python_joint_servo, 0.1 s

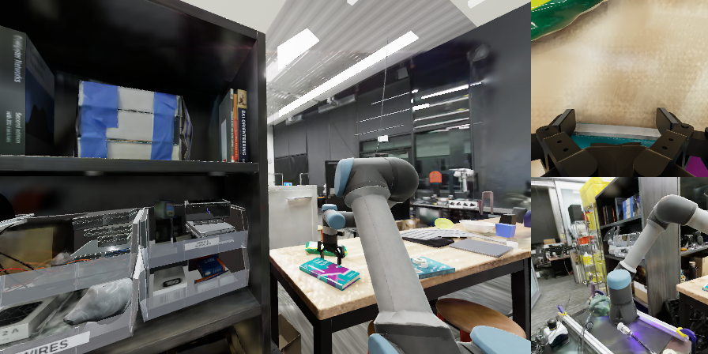R joints -214 -51 82 -121 -90 39, 660 -283 18, 1 -1 -100, -96 -29 0, 85. Camera -71 473 459, 89 -45 2, -45 -89 -1
arm.servo_j([-3.734, -0.895, 1.430, -2.113, -1.573, 0.689])
arm.gripper.move(0.085)

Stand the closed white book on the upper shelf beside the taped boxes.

arm.servo_j([-3.698, -0.887, 1.429, -2.112, -1.574, 0.601])
